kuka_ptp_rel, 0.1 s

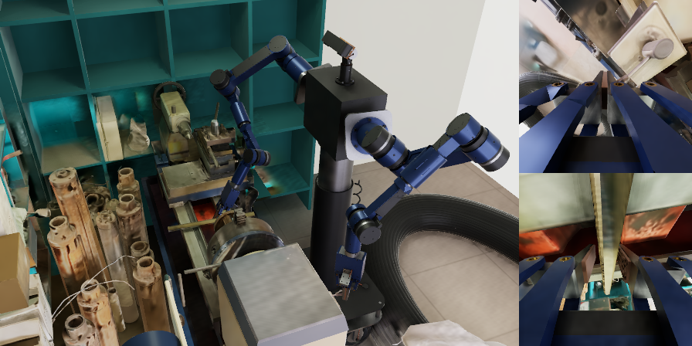R joints -33 81 -84 -154 -67 113, 441 -108 26, 48 2 -88, 12 99 9, 29. L joints 44 -33 -131 74 -41 127, 194 560 177, 0 1 -100, 71 -70 0, 0. Camera 815 1476 1378, -28 -78 -56, -94 34 0

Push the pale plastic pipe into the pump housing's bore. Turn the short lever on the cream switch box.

R: PTP_REL {A1 0.00, A2 0.00, A3 0.00, A4 -0.02, A5 -0.01, A6 -0.06}
R: GRIP(14.9)
L: PTP_REL {A1 -1.13, A2 0.54, A3 -0.82, A4 1.59, A5 -0.71, A6 -2.41}
